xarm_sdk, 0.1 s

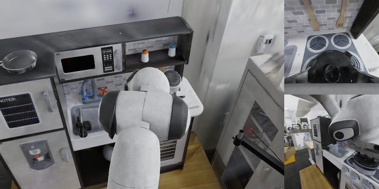R 591 -419 94, 48 -15 -87, -30 -96 0, 65. Camera -194 58 991, 65 -32 -69, -42 -91 2
arm.set_servo_cartesian([590.5, -418.7, 94.1, -180.0, -30.0, -17.2])
arm.set_gripper_position(706)

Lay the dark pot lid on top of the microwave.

arm.set_servo_cartesian([590.3, -418.5, 93.8, -179.9, -29.9, -17.3])
arm.set_gripper_position(641)
